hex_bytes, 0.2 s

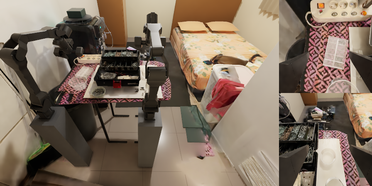R 63 378 820, -1 66 76, 100 2 0, 86. L -481 490 858, -2 90 44, 100 1 2, 86. Camera 628, 0 70 71, 100 0 0

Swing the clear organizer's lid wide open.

8008008008008008000006D696FA308DC62C82A000
